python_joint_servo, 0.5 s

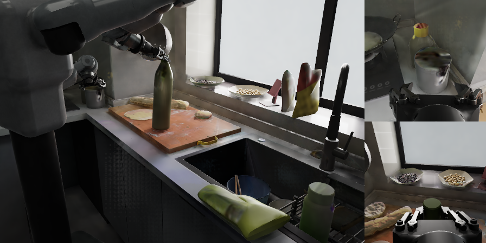R joints 51 54 -88 122 128 19 78, 578 -107 335, 87 -9 -48, -12 -99 -2, 33. L joints 45 -70 -16 -99 -60 31 -82, 566 388 131, 54 61 -58, 75 -66 0, 89. Camera -490 -921 553, 77 53 -35, 56 -83 0
right.servo_j([0.886, 0.950, -1.536, 2.128, 2.229, 0.330, 1.363])
right.gripper.move(0.033)
left.servo_j([0.777, -1.224, -0.281, -1.731, -1.050, 0.545, -1.434])
left.gripper.move(0.089)

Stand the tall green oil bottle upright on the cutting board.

right.servo_j([0.941, 0.952, -1.632, 2.185, 2.198, 0.391, 1.340])
right.gripper.move(0.000)
